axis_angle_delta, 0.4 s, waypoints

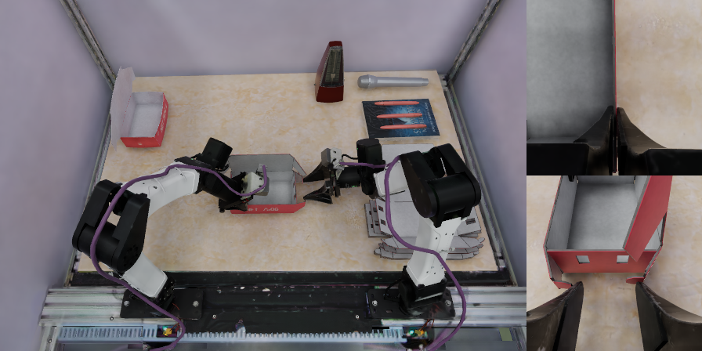R 308 -70 46, 0 98 -19, 100 0 0, 49. L 249 102 52, -2 -64 -76, -100 1 2, 2. Camera -165 19 969, 49 3 -87, 0 -100 -4

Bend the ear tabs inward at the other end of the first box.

right position: 0.1 0.3 -0.1; rotation: -0.95 0.20 -0.25 0.2; gripper: 5.0
left position: 0.0 0.0 0.0; rotation: -0.05 0.57 0.82 0.4; gripper: 0.0
